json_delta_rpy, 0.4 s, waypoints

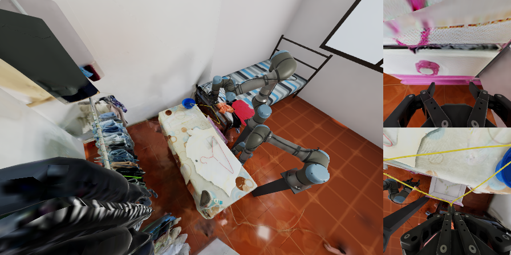R 379 -577 766, 0 0 -100, 43 -90 0, 4. L 308 -148 200, 69 13 -71, 18 -98 0, 88. Camera 878 236 1715, -18 -53 -83, -95 30 1

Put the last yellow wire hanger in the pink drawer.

{"right": {"position": {"x": -93.6, "y": 2.2, "z": -52.3}, "rotation": {"roll": -0.7, "pitch": 1.0, "yaw": -20.6}, "grip": 0.00}, "left": {"position": {"x": -0.1, "y": 0.3, "z": -0.1}, "rotation": {"roll": 0.1, "pitch": 0.0, "yaw": 0.0}}}
